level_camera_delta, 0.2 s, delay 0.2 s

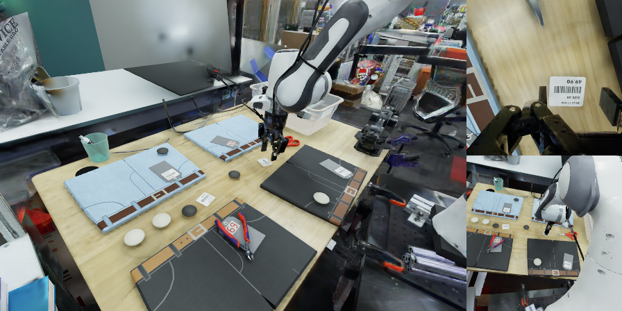R 160 442 679, 0 100 0, 46 0 -89, 58. Camera 481, 4 56 83, 100 -7 0

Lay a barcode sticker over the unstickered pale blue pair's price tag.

R493522499499501500499
